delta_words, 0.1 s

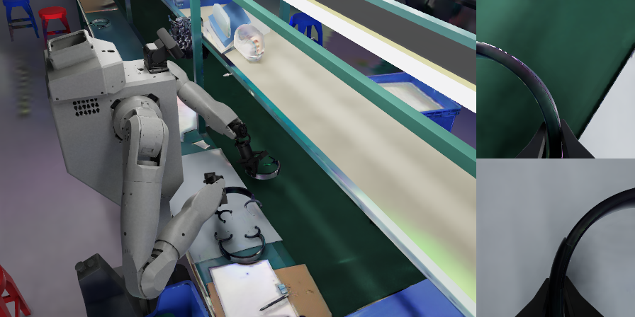R -106 1213 1450, -12 83 54, 98 1 21, 12. L 74 1241 1690, 36 89 -28, -59 -2 -81, 12. Camera 1304, 0 56 83, 100 0 0

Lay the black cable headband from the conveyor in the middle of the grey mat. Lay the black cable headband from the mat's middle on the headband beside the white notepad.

R right 9 up 3 near 19 cw 2 tipright 1 close 12 L left 25 up 5 near 24 cw 5 tipright 1 close 12
